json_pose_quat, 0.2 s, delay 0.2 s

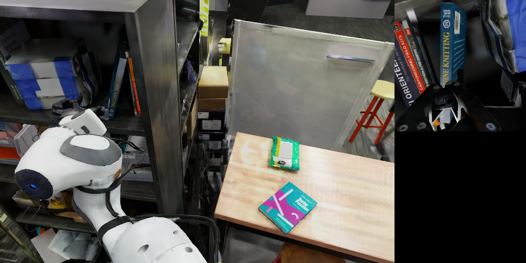R 497 270 632, 98 -6 -17, 11 93 35, 52. Camera -140 39 1052, 75 -9 -66, -12 -99 0
{"arm": {"position": [0.497, 0.270, 0.632], "rotation": [0.635, 0.159, 0.750, 0.097], "gripper": 0.052}}

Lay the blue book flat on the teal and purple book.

{"arm": {"position": [0.513, 0.228, 0.613], "rotation": [0.637, 0.163, 0.746, 0.106]}}
